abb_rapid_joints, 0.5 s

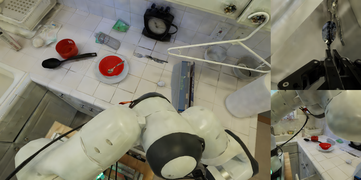R joints -32 62 -42 -102 82 117 -78, 278 -516 -86, 38 21 -90, 57 71 41, 9. Camera 166 -173 811, 35 15 -93, 40 -92 0
MoveAbsJ [-31.5,62.0,-41.7,-102.1,82.3,117.5,-78.3], vmax, fine, tool0;
g_MoveTo 8.5;

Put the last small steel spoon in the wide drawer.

MoveAbsJ [-24.3,63.7,-37.9,-108.0,88.2,130.6,-103.1], vmax, fine, tool0;
g_MoveTo 0.3;
